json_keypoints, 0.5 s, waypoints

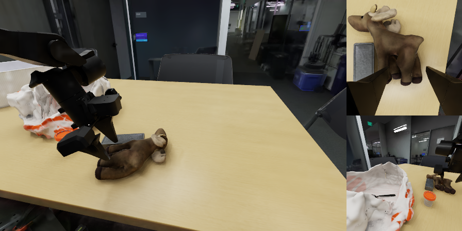R 360 22 74, 24 -33 -91, -80 -60 1, 65. Camera 170 -320 339, 71 54 -45, 60 -80 -2
{"arm": {"points": [331.0, 61.8, 183.4, 393.8, 47.8, 73.6, 325.6, -3.4, 74.2]}}

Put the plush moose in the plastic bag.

{"arm": {"points": [340.1, 46.1, 145.0, 400.5, 30.3, 35.2, 337.3, -17.2, 35.7]}}
